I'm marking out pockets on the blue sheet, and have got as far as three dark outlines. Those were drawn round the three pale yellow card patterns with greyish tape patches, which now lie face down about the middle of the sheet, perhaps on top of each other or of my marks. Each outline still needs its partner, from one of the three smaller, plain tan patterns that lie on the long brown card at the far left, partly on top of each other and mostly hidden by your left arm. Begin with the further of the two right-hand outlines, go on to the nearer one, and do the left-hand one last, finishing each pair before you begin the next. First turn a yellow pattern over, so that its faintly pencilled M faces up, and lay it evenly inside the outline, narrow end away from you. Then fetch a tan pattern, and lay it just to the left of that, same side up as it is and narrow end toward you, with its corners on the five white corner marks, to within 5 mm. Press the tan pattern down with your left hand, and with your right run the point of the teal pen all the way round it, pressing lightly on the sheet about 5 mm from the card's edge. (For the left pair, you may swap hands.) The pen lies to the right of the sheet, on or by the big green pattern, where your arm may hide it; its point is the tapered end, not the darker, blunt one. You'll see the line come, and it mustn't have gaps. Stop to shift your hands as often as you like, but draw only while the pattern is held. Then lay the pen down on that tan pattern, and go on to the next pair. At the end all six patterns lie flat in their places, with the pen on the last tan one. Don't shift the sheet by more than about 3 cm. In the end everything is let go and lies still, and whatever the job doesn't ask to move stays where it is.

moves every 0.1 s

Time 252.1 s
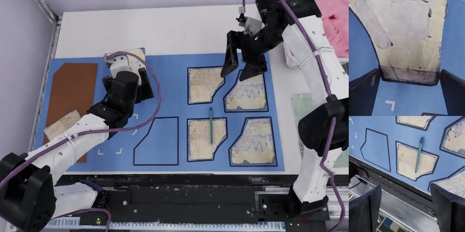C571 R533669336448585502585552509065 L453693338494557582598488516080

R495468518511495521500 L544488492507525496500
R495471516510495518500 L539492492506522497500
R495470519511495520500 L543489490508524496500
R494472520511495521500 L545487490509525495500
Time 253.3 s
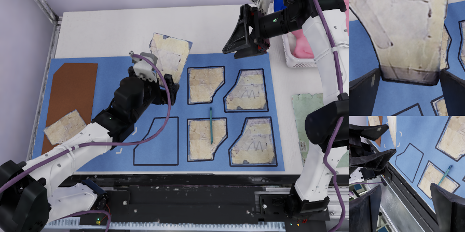C571 R530653346419557513558577527065 L480680337542537583591478464080

R478509514501497511500 L541492489508522496500
R477512512500497509500 L541492489508522496500
R480507510501498508500 L536495491507519497500
R484504509501498507470 L533495492507517498500
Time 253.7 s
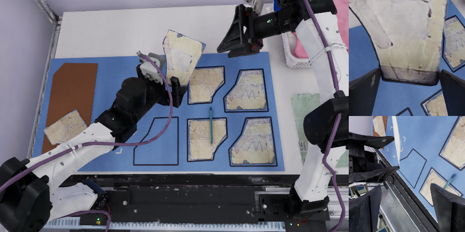C571 R526656348416553513555579527061 L487678336553531579585477452080

R490504507500498506470 L531493493507515498500
R493500507500498505478 L530493494506514498500
R494500506500498505500 L528492495506513498500
R494500506500498505500 L526491496506512498500
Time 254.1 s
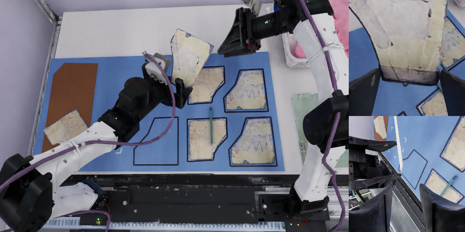C571 R526656348416552512554580527036 L492677336558529576581478446080

R494500506501498505500 L525492496505512498500
R496500505501499503500 L525492495505511498500
R497498503 L524493495505511498500
R499497501 L522495495505510498500
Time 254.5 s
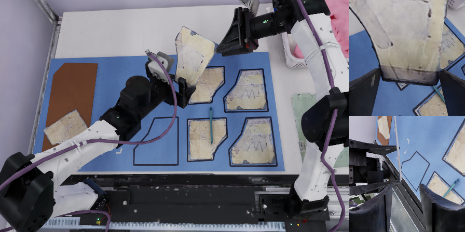C571 R525657350414549512551582527036 L494675336562527574579478443080

R499497500 L519497495504509498500
L517498496504508499500
L516498496503508499500
L516498496503508499500
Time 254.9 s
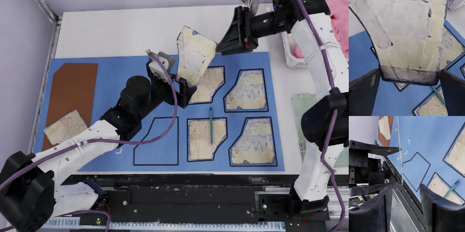C571 R524656350414549512550582528036 L495675336563526573578478441080

L516498496503508499500
L513499496503506499500
L509498497502504499500
L504497499
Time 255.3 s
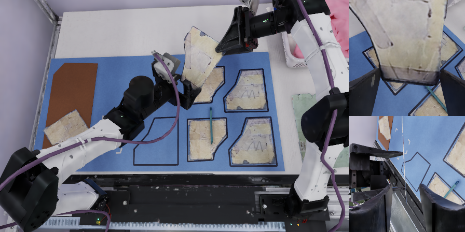C571 R524656350414549512550582528036 L499675335567524570574478436080

hold
hold
L499502501
L498502501
L498502501
L498501500
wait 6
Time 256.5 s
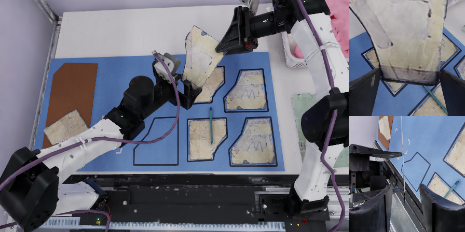C571 R524656350414549512550582528036 L499674335568523570573478436080

R501501500500500500464 L499501500500500501490
R501500500500500500464
R501500500500500500477
hold
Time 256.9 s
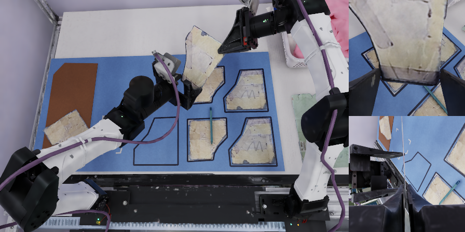C571 R524656350414549512550582527001 L499675335568523570573478436080

hold
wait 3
L500501500500500500514
L500500500500500500510
L500501500500500500508
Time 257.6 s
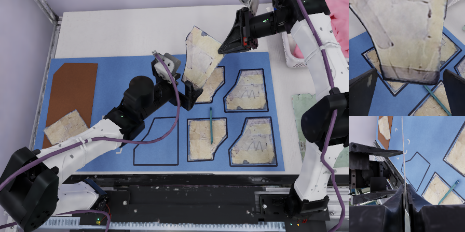C571 R524657350414550512551582528001 L499675335568523570573479435088

L500501500
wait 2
L492497493
L484493486
L470491481495497500500
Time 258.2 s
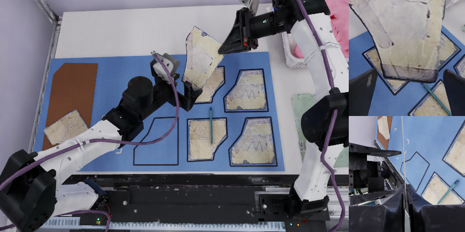C571 R524657350414550512551581528001 L498673334568523570573479435088

L459492478491495500500
L460499483488494501500
R501501499505497500499 L463513489481492502500
R503502498510494499499 L468525493474491503500
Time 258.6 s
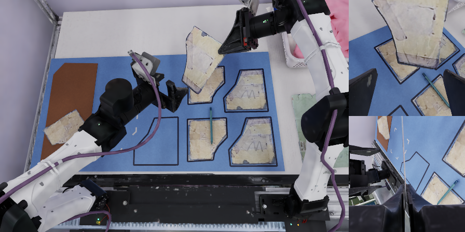C571 R524657350414550512551581530001 L487667330563526573578476442088

R501503493517490498499 L470527498470489502500
R498503488521488497499 L472517502470488500500
R495503483525486497499 L476512505471487499500
R493498482529485497499 L479516505470487499500
